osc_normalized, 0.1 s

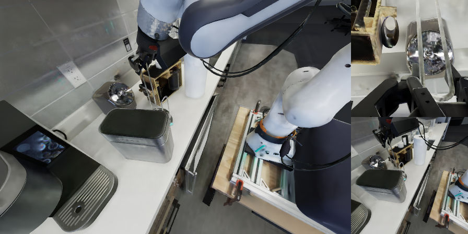R 542 187 313, 57 -2 -82, 4 100 0, 34. Camera 189 489 539, 38 -52 -76, -85 -51 -8

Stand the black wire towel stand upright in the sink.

[0.000, -0.002, 0.072, 0.000, 0.000, 0.000, 1.00]
